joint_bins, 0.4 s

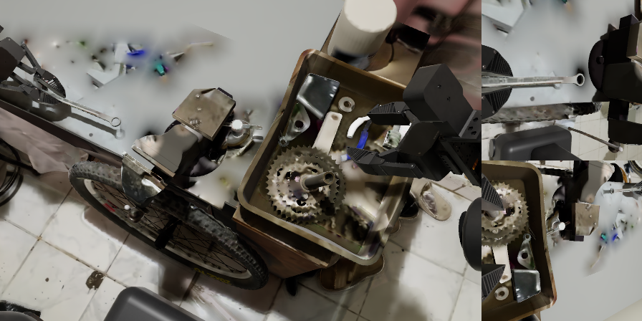R joints -84 -55 63 -100 -33 47 72, 525 -169 999, 13 61 -78, 99 -12 7, 61. L joints -39 74 -48 -65 35 -19 -84, 406 426 796, 3 -71 -70, -100 -4 0, 12. Camera 233 -100 1569, 28 13 -95, 46 -89 1

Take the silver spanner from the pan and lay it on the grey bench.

128 128 128 128 128 128 128 167 129 116 126 146 122 116 129 0
